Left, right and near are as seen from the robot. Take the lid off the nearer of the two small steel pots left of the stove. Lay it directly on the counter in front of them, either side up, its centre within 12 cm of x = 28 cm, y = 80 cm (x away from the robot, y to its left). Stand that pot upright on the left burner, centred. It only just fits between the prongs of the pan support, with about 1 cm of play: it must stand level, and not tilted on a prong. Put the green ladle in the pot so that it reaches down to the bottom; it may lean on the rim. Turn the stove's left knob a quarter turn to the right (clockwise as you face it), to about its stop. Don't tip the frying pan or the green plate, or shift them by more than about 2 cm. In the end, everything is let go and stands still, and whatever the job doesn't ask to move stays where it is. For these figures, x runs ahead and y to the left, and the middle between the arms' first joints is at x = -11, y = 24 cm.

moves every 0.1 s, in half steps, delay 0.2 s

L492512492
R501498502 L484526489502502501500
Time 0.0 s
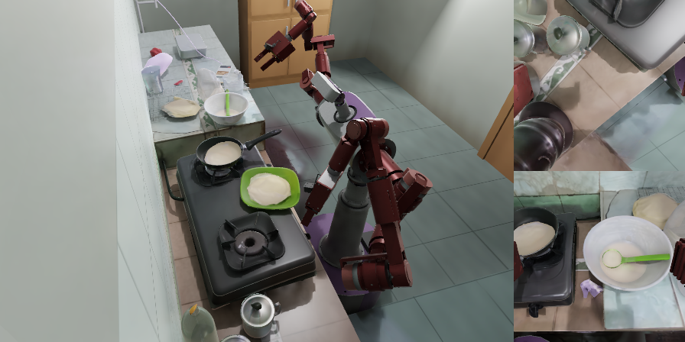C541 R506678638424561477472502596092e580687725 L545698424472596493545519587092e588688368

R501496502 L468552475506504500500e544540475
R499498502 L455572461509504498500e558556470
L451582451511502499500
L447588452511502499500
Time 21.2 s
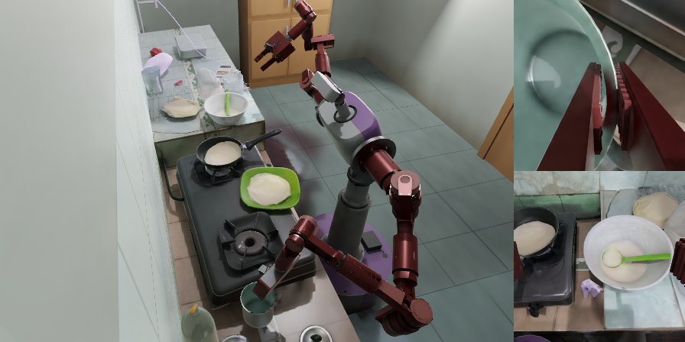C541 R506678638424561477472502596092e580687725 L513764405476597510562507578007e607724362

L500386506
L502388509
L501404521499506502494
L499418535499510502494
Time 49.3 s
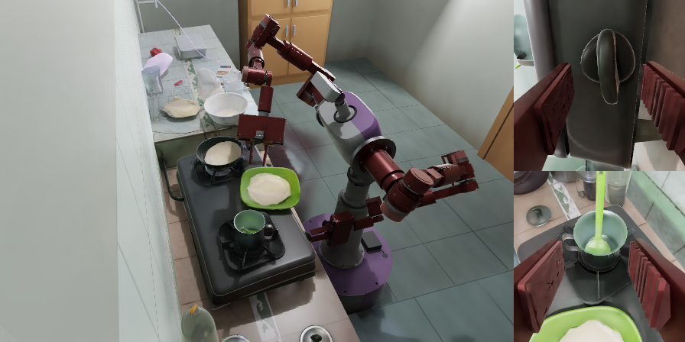C541 R504698482487572431402501519039e504646625 L563785474405500470499600501040e707727495

L538502512
L517500505
L504500501e504506486
Le503510488
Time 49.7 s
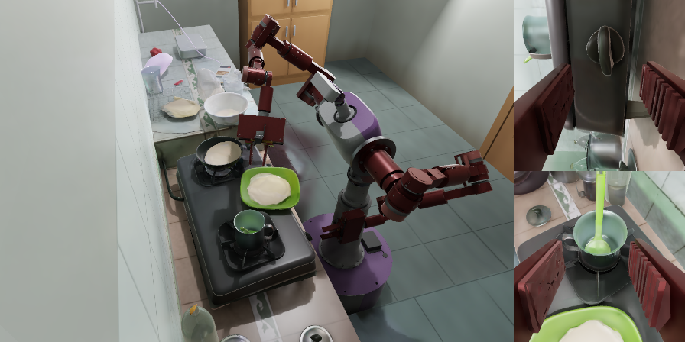C541 R504698482487572431402501519039e504646625 L572785477404500471500600502040e711723488

hold
hold
hold
hold
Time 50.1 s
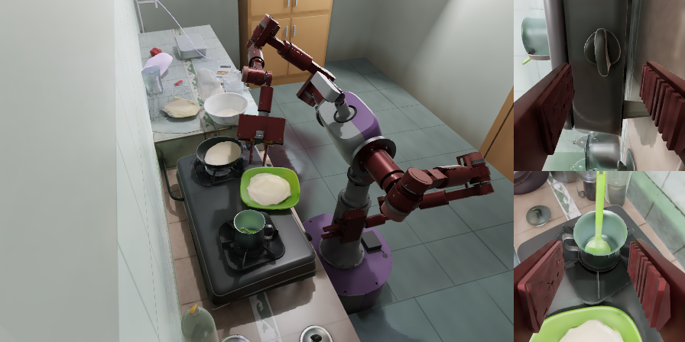C541 R504698482487572431402501519039e504646625 L573785477404501471500600502040e712723487

hold
hold
hold
hold
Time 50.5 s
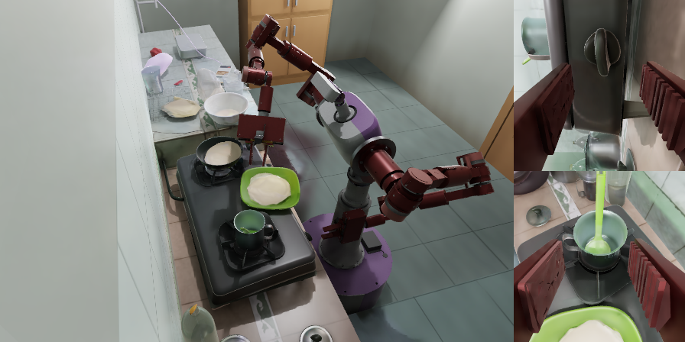C541 R504698482487572431402501519039e504646625 L573785477404501471500600502040e712723487

hold
hold
hold
hold
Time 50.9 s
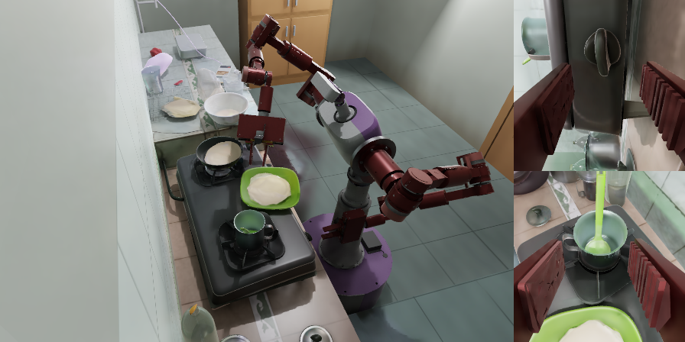C541 R504698482487572431402501519039e504646625 L573785477404501471500600502040e712723487

hold
hold
hold
hold
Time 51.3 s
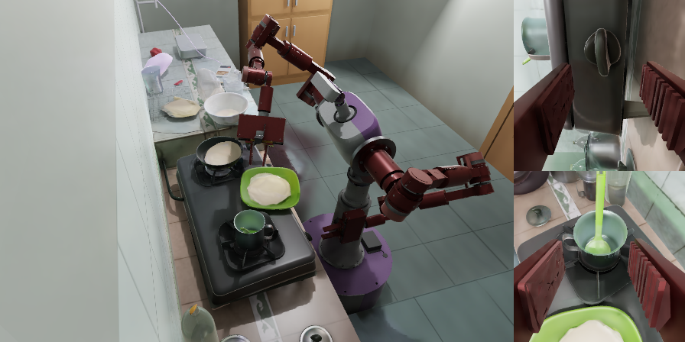C541 R504698482487572431402501519039e504646625 L573785477404501471500600502040e712723487

done
